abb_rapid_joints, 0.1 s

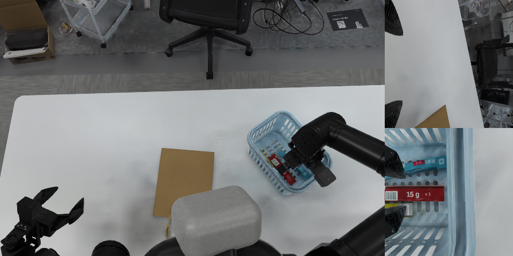R joints 79 -122 -61 -102 70 -63 22, 372 -310 61, 2 0 -100, -56 83 -1, 41. L joints 33 7 60 -141 2 46 -77, 265 435 189, 75 -33 -57, -39 -92 3, 92. Camera 23 32 1295, 38 1 -92, -2 -100 -1
T_ROB_R: MoveAbsJ [79.1,-122.4,-60.6,-102.0,69.6,-62.8,21.6], vmax, fine, tool0;
T_ROB_R: g_MoveTo 41.0;
T_ROB_L: MoveAbsJ [33.0,7.0,60.4,-141.0,1.7,45.7,-77.2], vmax, fine, tool0;
T_ROB_L: g_MoveTo 92.4;

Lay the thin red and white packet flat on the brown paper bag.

T_ROB_R: MoveAbsJ [82.7,-122.1,-59.4,-101.9,72.8,-59.5,20.3], vmax, fine, tool0;
T_ROB_R: g_MoveTo 39.4;
